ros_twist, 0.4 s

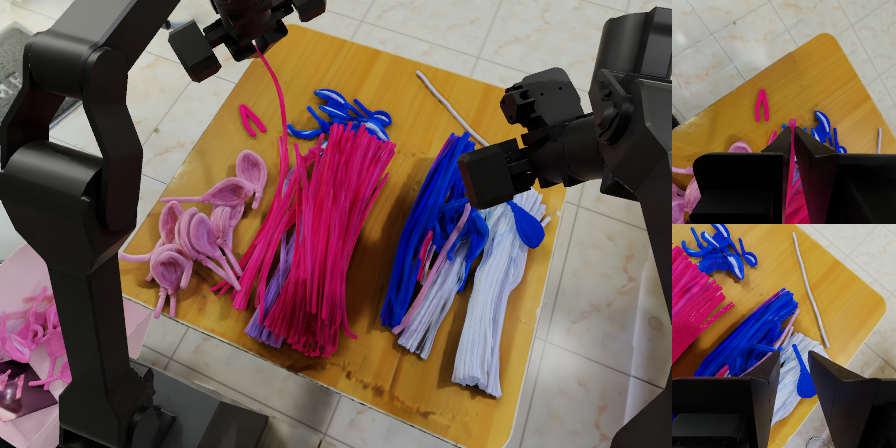R 455 -96 150, 38 28 -88, 67 -74 6, 26. L 482 269 167, 31 16 -94, 79 -59 16, 1. Camera 89 -14 626, 39 17 -91, 39 -92 0

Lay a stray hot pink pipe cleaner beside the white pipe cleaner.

right_twist: {linear: {x: -0.212, y: 0.057, z: 0.098}, angular: {x: 0.14, y: 0.06, z: -0.34}}
right_gripper: {position: 0.035}
left_twist: {linear: {x: -0.013, y: -0.220, z: -0.015}, angular: {x: -0.37, y: -0.03, z: 0.71}}
left_gripper: {position: 0.000}
